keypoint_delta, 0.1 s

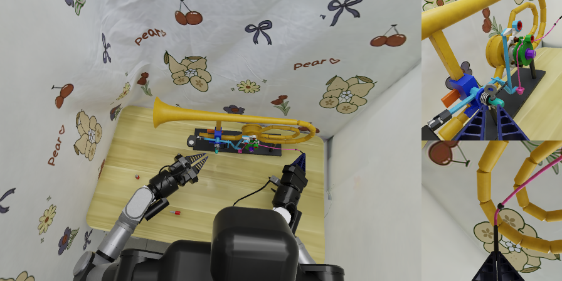R 378 1087 430, 41 9 91, -67 -64 37, 4. L -6 1072 419, 78 9 62, 58 26 -77, 13. Camera 1292, 1 91 41, 100 -1 0

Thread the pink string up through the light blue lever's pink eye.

R495525502490513503496520500 L500500500
